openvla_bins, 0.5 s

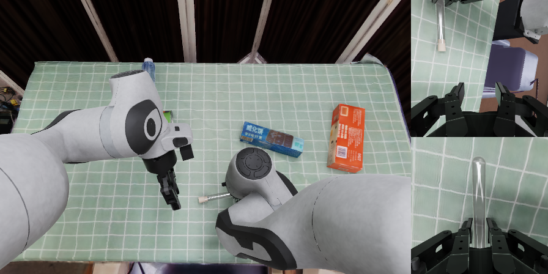R 94 172 804, 0 37 93, 19 91 -37, 19. L -79 153 662, 21 83 51, 17 48 -86, 46. Camera 834, 0 -37 -93

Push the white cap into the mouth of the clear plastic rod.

128 122 111 128 128 128 140 128 127 128 129 128 128 140
